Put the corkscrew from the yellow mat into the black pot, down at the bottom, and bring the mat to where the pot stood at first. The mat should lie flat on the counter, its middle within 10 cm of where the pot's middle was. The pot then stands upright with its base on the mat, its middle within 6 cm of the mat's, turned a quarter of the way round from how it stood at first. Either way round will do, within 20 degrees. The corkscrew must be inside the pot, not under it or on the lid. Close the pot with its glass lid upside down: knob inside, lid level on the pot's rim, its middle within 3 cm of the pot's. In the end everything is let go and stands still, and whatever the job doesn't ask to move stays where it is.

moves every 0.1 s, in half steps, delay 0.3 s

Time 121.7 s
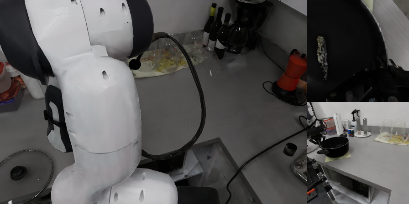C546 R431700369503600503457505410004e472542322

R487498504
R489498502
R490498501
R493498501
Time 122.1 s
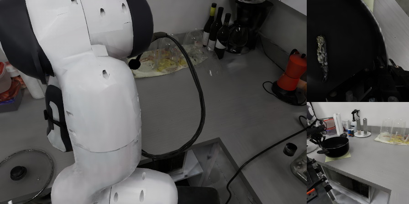C546 R430700370503600504457505410004e472542322

R494498500
R494498500
R496498498
R497498497
hold
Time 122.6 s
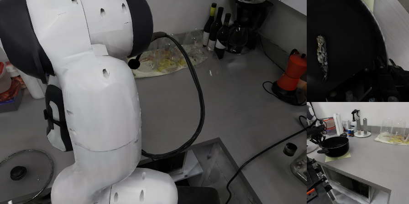C546 R429700370503600504458505410004e472542323

hold
R503498497
R504498499
R504498499
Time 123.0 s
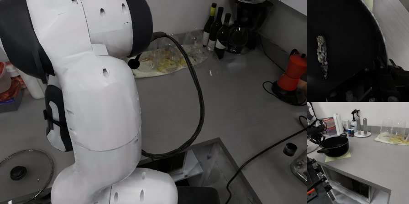C546 R428700370502600504458505409004e472542323

R504498499
R504498499500500500525
R504498499500500500525
R504498499501500499524
R507500496500500497514
R510500496
R510500496
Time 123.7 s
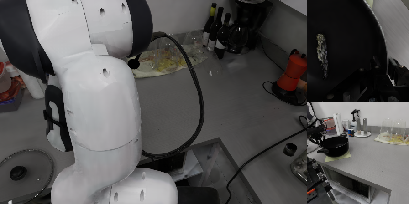C546 R428700371501600505458505409025e472542323

R510500496
R510500496
R510500496
R509500497
R506498497
hold
